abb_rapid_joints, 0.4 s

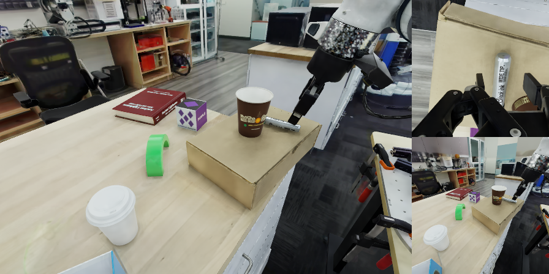R joints 0 -24 14 -163 4 156 13, 411 82 129, 27 -1 -96, 5 100 0, 52. Camera 390 595 388, 41 -71 -57, -88 -48 -3
MoveAbsJ [0.0,-23.9,14.1,-163.4,3.6,156.3,13.4], vmax, fine, tool0;
g_MoveTo 52.3;

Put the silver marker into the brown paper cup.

MoveAbsJ [-1.1,-20.6,14.9,-163.7,2.7,160.1,14.1], vmax, fine, tool0;
g_MoveTo 51.9;
